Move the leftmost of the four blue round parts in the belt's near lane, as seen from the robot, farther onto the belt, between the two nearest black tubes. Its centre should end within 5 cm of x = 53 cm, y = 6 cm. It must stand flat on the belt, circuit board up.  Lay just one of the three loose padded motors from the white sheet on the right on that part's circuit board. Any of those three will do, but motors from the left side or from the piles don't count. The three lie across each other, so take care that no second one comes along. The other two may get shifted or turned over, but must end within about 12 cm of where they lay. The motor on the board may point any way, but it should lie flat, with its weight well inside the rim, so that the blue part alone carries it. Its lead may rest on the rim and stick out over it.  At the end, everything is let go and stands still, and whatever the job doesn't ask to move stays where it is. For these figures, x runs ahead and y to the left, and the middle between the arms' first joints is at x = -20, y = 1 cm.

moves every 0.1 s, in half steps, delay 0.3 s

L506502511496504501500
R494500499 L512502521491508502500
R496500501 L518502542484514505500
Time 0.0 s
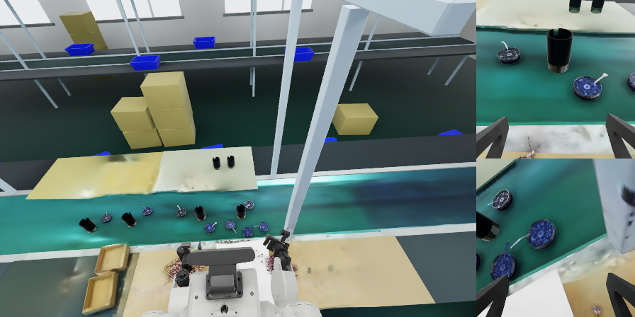C546 R538805374497562578587541471089e528796227 L419802370499534594600497502089e428792211

L527500555481520508500
R497500500 L530498566479524509500
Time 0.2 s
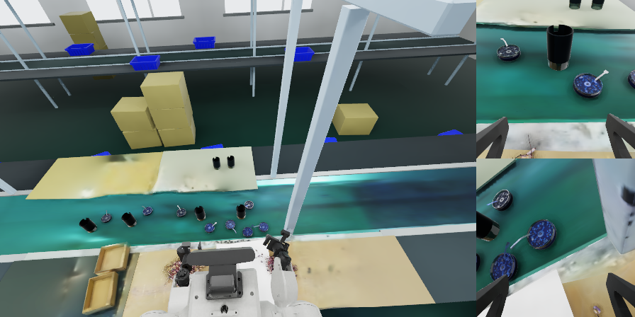C546 R538805374497562578587541471089e528796227 L419803371500537593600498501089e427793213

L527500568479524509500
L527502568478524510500
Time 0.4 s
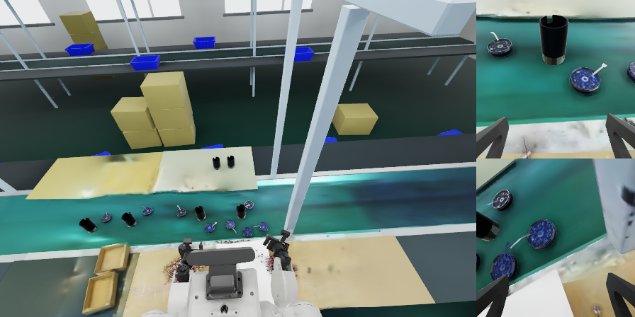C546 R538805374497562578587541471089e528796227 L421805375504544590600499496089e424795218

L527502568476524509500
L527500568476524509500
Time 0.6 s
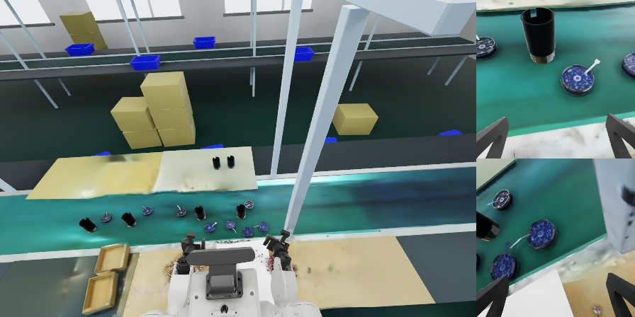C546 R538805374497562578587541471089e528796227 L424806380510552585599501488089e418798228

L527500571476524509500e220412676
L529514567470528514500e206380697
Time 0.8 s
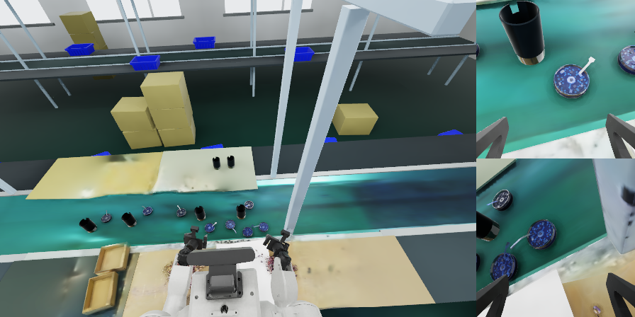C546 R538805374497562578587541471089e528796227 L427808386515560578598502479089e411799238

L520532566463530517500e214358716
L508538563461528519500e233342719
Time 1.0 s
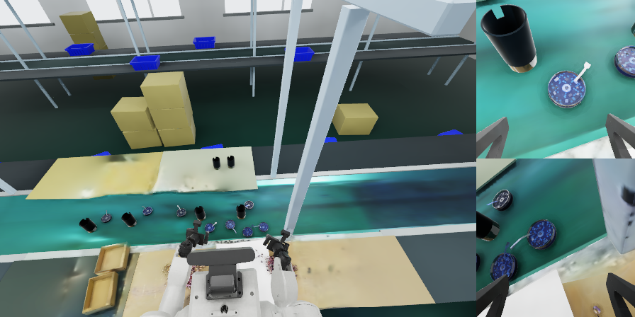C546 R538805374497562578587541471089e528796227 L430807392519563575597502474089e404799247

L488540561461526522500e260338715
L473546553460524524500e287338698
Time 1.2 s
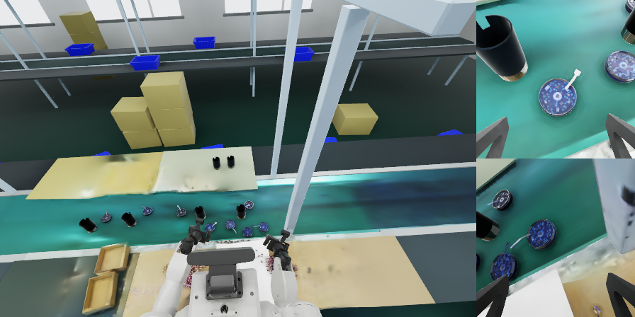C546 R538805374497562578587541471089e528796227 L434807394523565573595501469089e394797253

L460556543460520524500e318346676
L451554537464516522500e347356655
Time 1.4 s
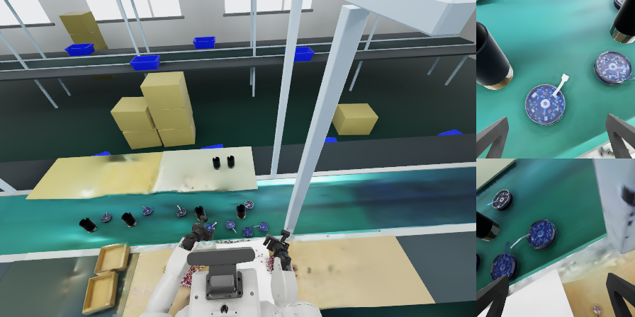C546 R538805374497562578587541471089e528796227 L439808397527567569593500463089e384793261

L447550533466514522500e371366636
L443538528474508519500e392380611
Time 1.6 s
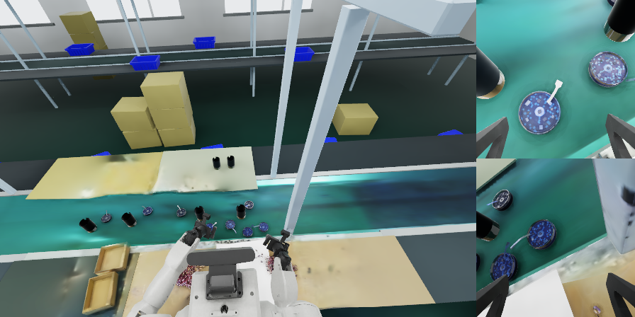C546 R538805374497562578587541471089e528796227 L441809399530571564591500458089e376788270

L446530526480506516500e411394593
L454526522483506514500e429408578
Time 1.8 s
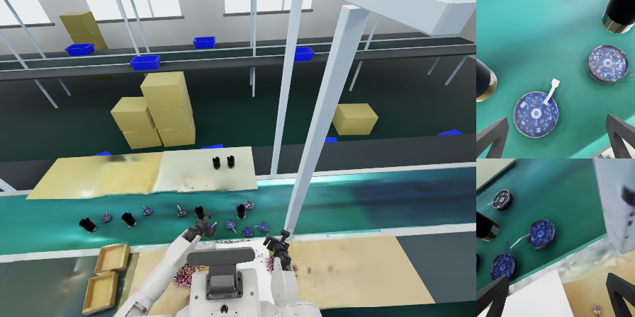C546 R538805374497562578587541471089e528796227 L442812400530575558589499454089e369783277

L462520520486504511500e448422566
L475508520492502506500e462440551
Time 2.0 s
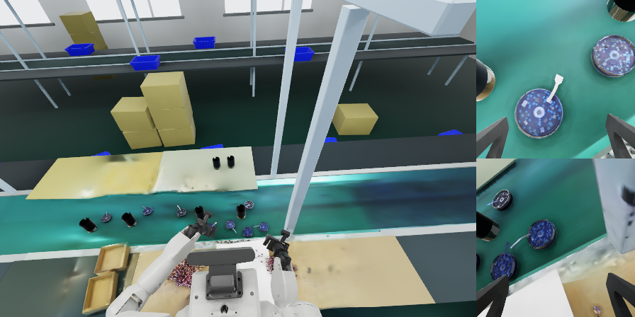C546 R538805374497562578587541471089e528796227 L440815401529580553588500452089e363777284

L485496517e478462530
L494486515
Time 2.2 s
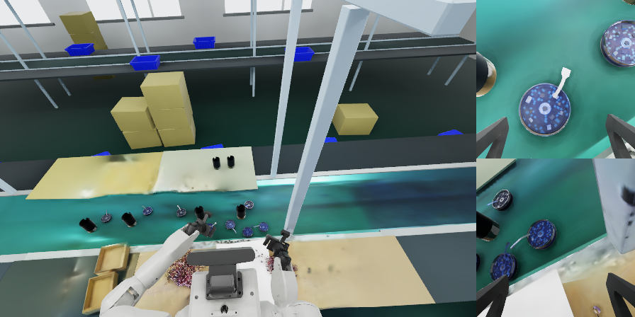C546 R538805374497562578587541471089e528796227 L438818401527584548587500450089e358770289

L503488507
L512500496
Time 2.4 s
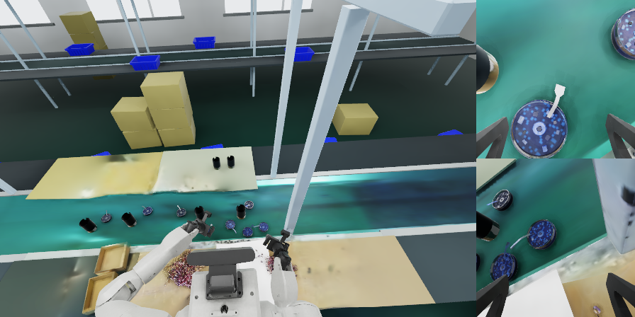C546 R538805374497562578587541471089e528796227 L435820403526586545586500450089e355765293

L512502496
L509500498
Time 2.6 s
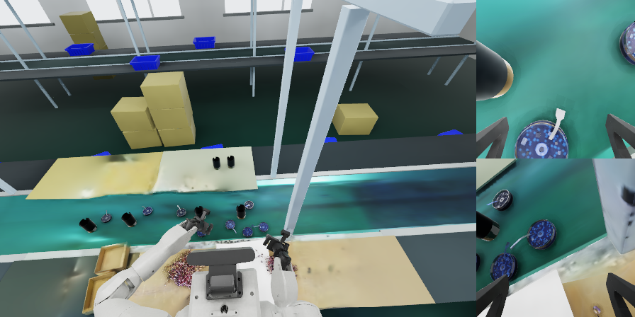C546 R538805374497562578587541471089e528796227 L434817405525585546587501450089e354764295

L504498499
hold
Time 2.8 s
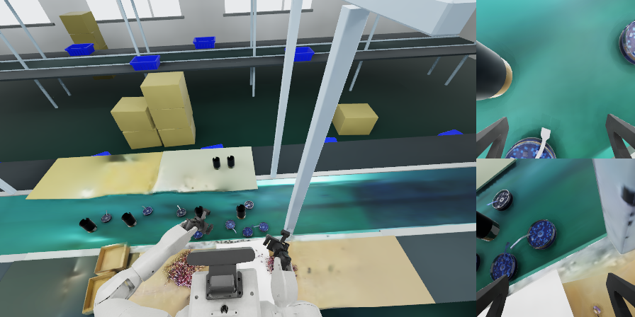C546 R538805374497562578587541471089e528796227 L434818405525585546587501450089e354764295

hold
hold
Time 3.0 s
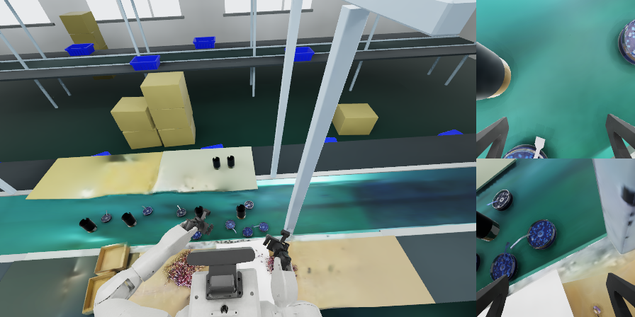C546 R538805374497562578587541471089e528796227 L434818405525585546587501450089e354764294

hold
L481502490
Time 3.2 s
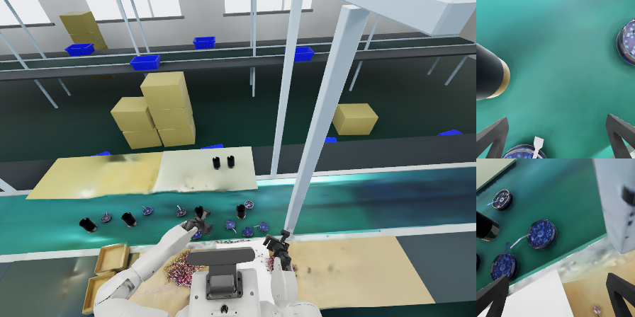C546 R538805374497562578587541471089e528796227 L434818404525585546587501450089e354764294

L464504478
L441508465e443446471
L424510461e435434468
L420504462
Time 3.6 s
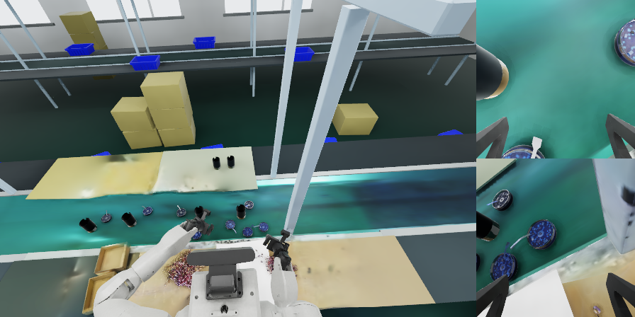C546 R538805374497562578587541471089e528796227 L434818403527584546586501450089e353763293

L428500478
L444512479
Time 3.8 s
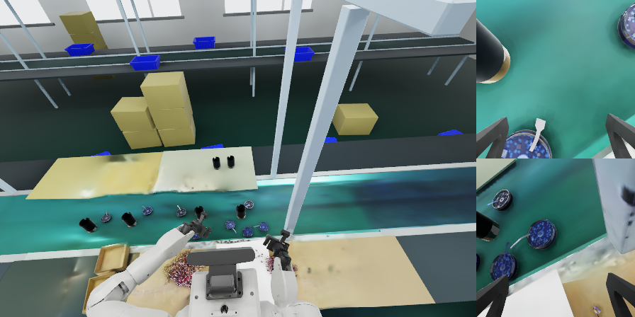C546 R538805374497562578587541471089e528796227 L430820398527585545586500449089e348759290

L464518481e476468486
L488526489e490484500
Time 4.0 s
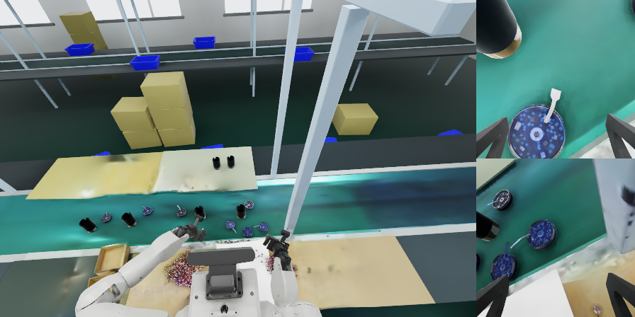C546 R538805374497562578587541471089e528796227 L422820396526585546587501450089e343753287

L497526503
L499512521
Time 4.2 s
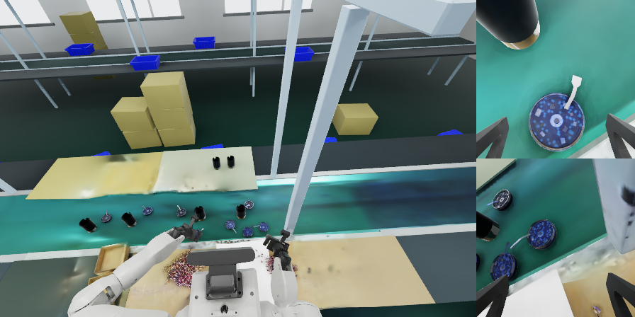C546 R538805374497562578587541471089e528796227 L417821394525585547587502450089e340750284

L503512513
L505514506
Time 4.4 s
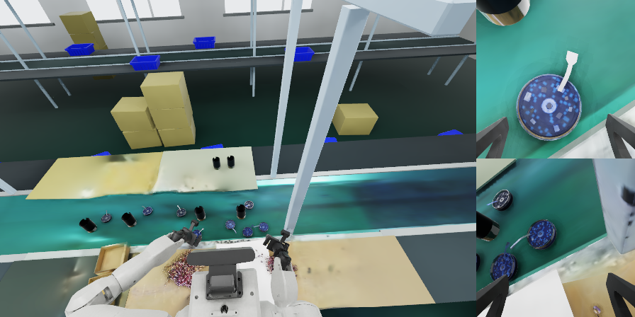C546 R538805374497562578587541471089e528796227 L416825391525586545587501450089e339749284

L504514505
L504516505e500494513
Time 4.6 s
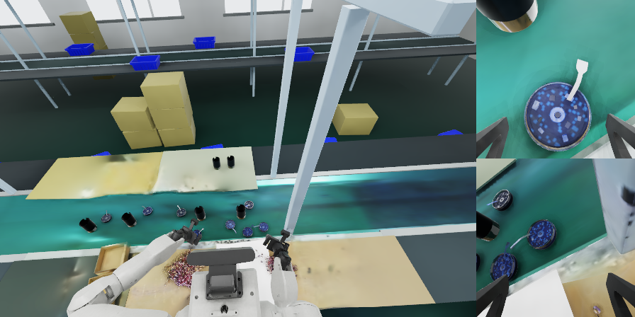C546 R538805374497562578587541471089e528796227 L416826393525585546587501450089e340750285

L504516505e501492514
L500508510
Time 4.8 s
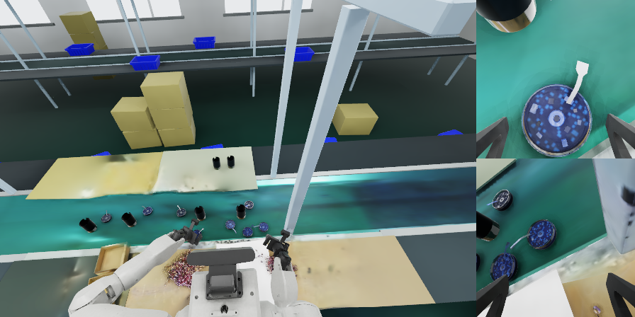C546 R538805374497562578587541471089e528796227 L416828394525585546587501450089e340750285

L497500513
L499502506500500500494
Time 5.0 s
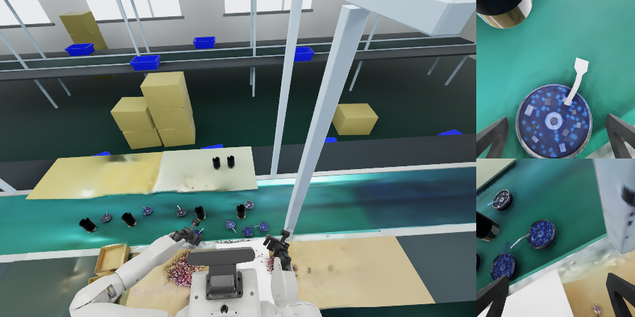C546 R538805374497562578587541471089e528796227 L417830393526585546586501450089e340750286

L503500503500502500494
L500500503500500500488
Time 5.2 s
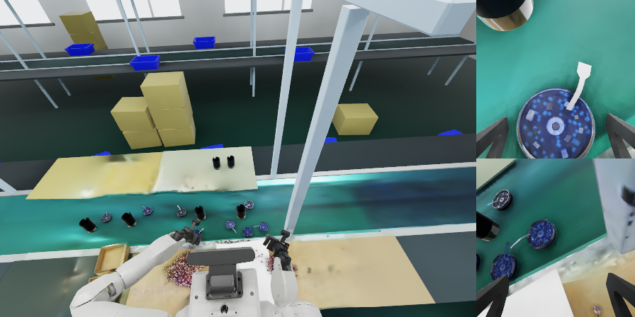C546 R538805374497562578587541471089e528796227 L417830395525585546587501450089e340750287

L500500500500500500488
L500500500500500500488
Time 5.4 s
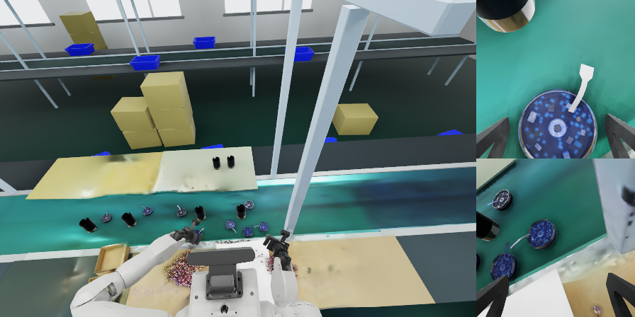C546 R538805374497562578587541471089e528796227 L417830395525585546587501450085e341750288

L501500502500500500488
L498500501500500500488
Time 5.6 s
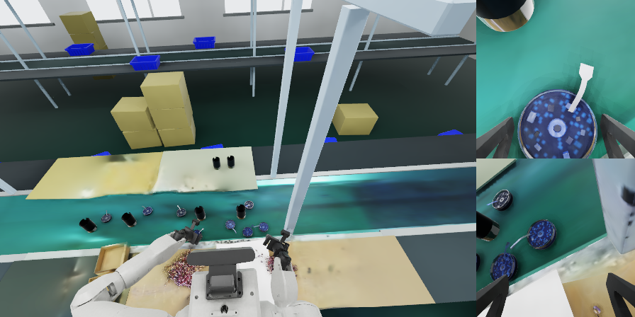C546 R538805374497562578587541471089e528796227 L417830395526585546586501450076e341750288

L500500500500500500489
L500500500500500500494
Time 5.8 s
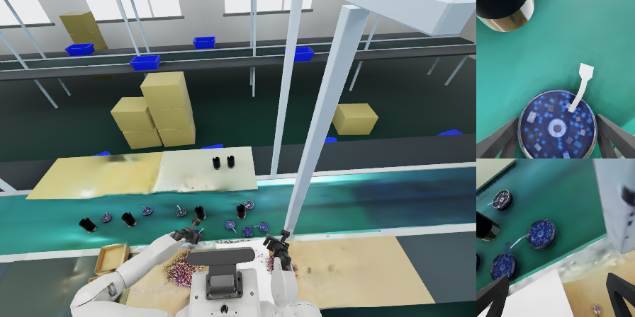C546 R538805374497562578587541471089e528796227 L417830395526585546586501450067e341750288

L500500500500500500494
L500500500500500500494
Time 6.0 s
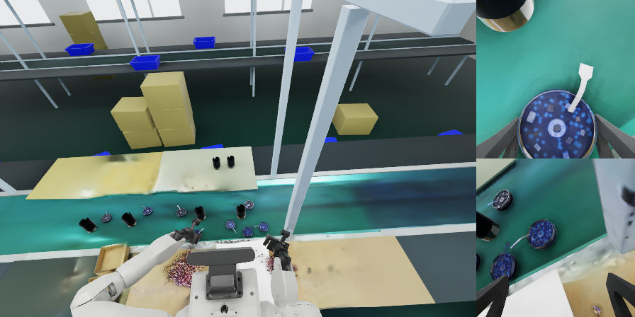C546 R538805374497562578587541471089e528796227 L417830395526585546586501450065e341750288

L500500500500500500504
hold
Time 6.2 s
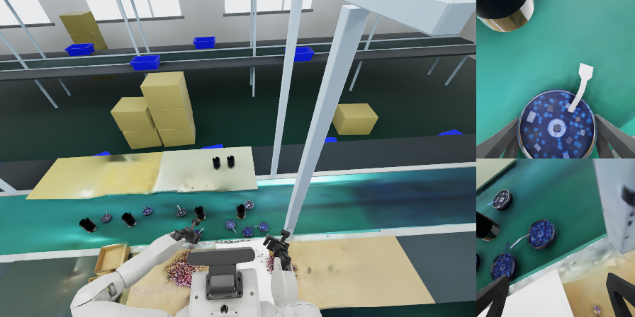C546 R538805374497562578587541471089e528796227 L417830395526585546586501450064e341750288

hold
L505480503
L512460506
L535434518
L552414535
L562438548
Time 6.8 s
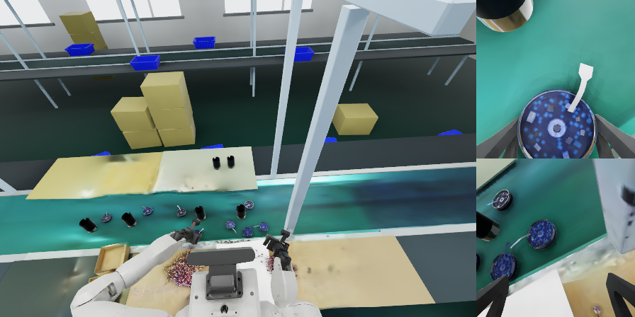C546 R538805374497562578587541471089e528796227 L417830394526585545586501450065e341750288

L575468545e535514559
L572492542e540514563
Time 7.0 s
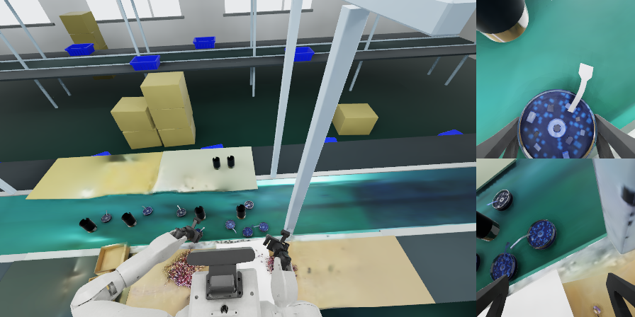C546 R538805374497562578587541471089e528796227 L420824396525586545587501450065e341750290

L548494528
L540490540
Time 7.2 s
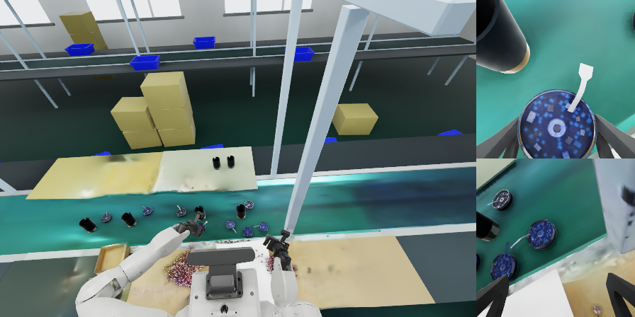C546 R538805374497562578587541471089e528796227 L426817401525585547587502450065e344751294

L544498544
L550500555e542500564
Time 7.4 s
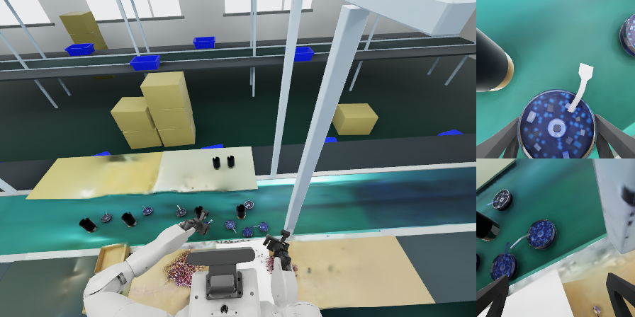C546 R538805374497562578587541471089e528796227 L433818404527585545586500450065e347752300

L547494536e526486554
L544488544
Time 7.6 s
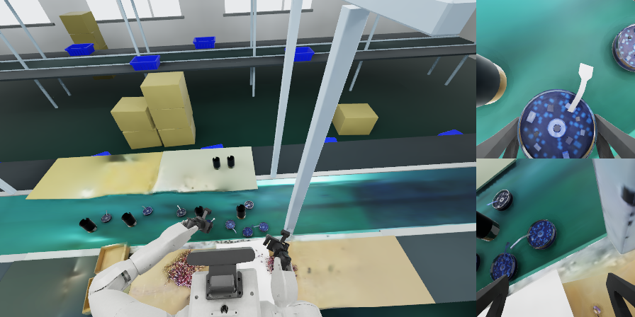C546 R538805374497562578587541471089e528796227 L436818407526585546587500450065e351754303

L536486566
L533494576
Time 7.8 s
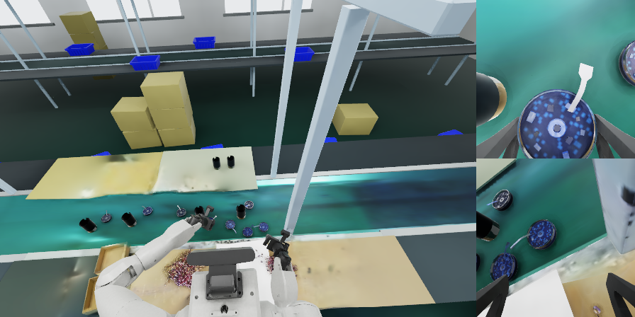C546 R538805374497562578587541471089e528796227 L441819411525586545586501450065e354755308

L534496545e529484549
L537498542e529476551
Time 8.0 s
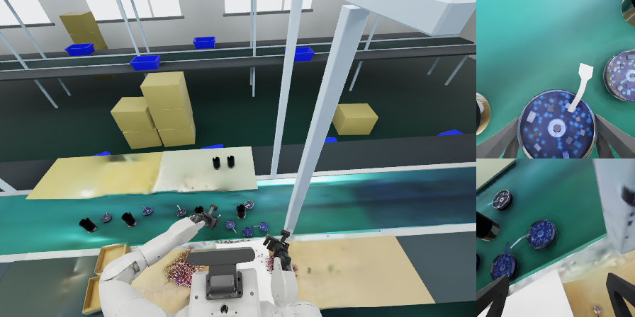C546 R538805374497562578587541471089e528796227 L445819415526585545586500449065e357754313

L531496560
L518490589506498501500
